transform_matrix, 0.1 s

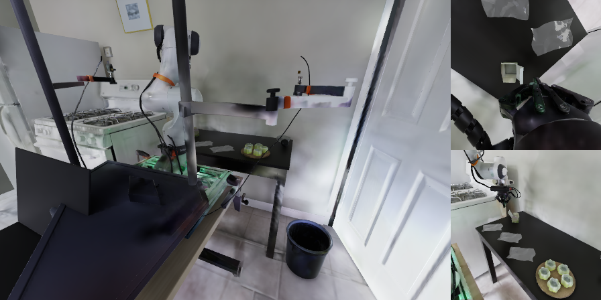R 520 349 140, -1 -1 -100, -70 72 0, 0. Camera -618 -512 446, 85 37 -38, 40 -92 0
matrix: -0.716 -0.698 -0.006 0.520 -0.698 0.716 -0.005 0.349 0.008 0.001 -1.000 0.140; gripper: 0.000

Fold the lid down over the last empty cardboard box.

matrix: -0.716 -0.698 -0.003 0.521 -0.698 0.716 -0.002 0.349 0.004 0.001 -1.000 0.122
